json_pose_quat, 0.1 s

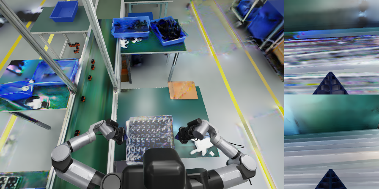R 283 -213 158, 2 32 -95, -100 7 0, 0. L 300 174 157, -1 -32 -95, 100 -6 1, 0. Camera 68 48 1243, 50 -1 -87, -4 -100 -1
{"right": {"position": [0.283, -0.213, 0.158], "rotation": [0.119, -0.674, 0.721, 0.112], "gripper": 0.000}, "left": {"position": [0.300, 0.174, 0.157], "rotation": [0.116, 0.718, 0.677, -0.116], "gripper": 0.000}}

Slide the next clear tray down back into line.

{"right": {"position": [0.283, -0.202, 0.150], "rotation": [0.118, -0.672, 0.722, 0.114]}, "left": {"position": [0.299, 0.163, 0.149], "rotation": [0.114, 0.717, 0.678, -0.117]}}
